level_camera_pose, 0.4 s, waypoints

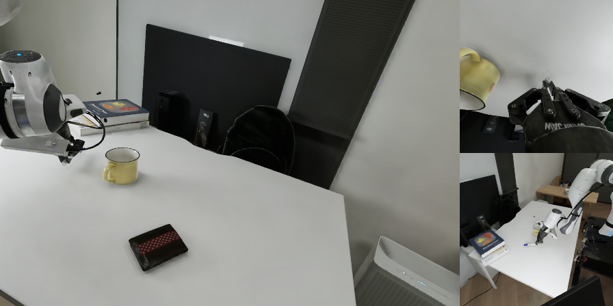R -425 439 669, -5 92 40, -99 -1 -12, 14. Camera 478, 9 43 90, 98 -20 0
R394610417495592540401499488014

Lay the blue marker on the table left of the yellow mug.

R393613419494591542401500486000
